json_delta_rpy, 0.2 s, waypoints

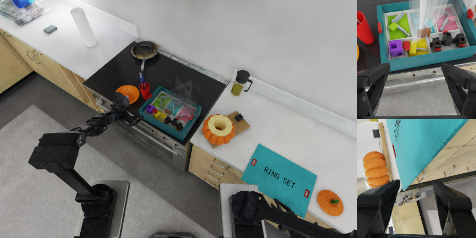R 56 -520 14, 90 22 -38, -37 -6 -93, 49. L 427 208 250, 61 -51 -60, -64 -77 0, 78. Camera -99 -23 1082, 51 2 -86, 5 -100 1

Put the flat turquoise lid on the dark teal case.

{"right": {"position": {"x": 1.7, "y": -3.5, "z": -4.0}, "rotation": {"roll": -1.3, "pitch": -0.5, "yaw": 0.7}, "grip": 0.62}, "left": {"position": {"x": 0.3, "y": -0.9, "z": -0.1}, "rotation": {"roll": -0.1, "pitch": 0.2, "yaw": -0.3}}}
